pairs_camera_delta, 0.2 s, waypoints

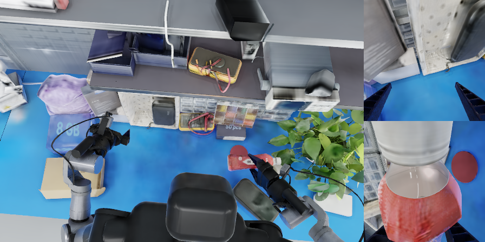R 288 167 1193, -39 -58 72, 10 75 65, 60. L -279 23 1221, 25 -46 85, 94 34 -10, 103. Camera 1320, 1 -40 -91

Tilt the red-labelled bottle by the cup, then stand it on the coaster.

R: position x=+0 y=-2 z=-1 rotation rx=-2.6 ry=-5.0 rz=+5.5 grip=-40
